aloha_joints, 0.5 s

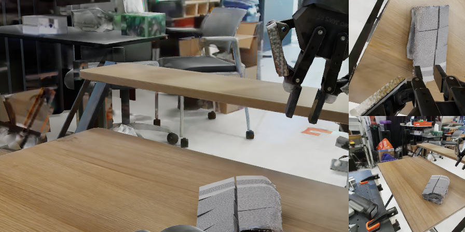R joints -22 38 8 -88 6 116 -50, 648 -129 166, -12 23 -97, -50 83 25, 24. Camera 104 -382 312, 75 61 -26, 63 -78 0
[-0.376, 0.666, 0.143, -1.533, 0.109, 2.022, -0.864, 0.26]

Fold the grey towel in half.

[-0.365, 0.608, 0.126, -1.605, 0.090, 2.054, -0.854, 0.26]
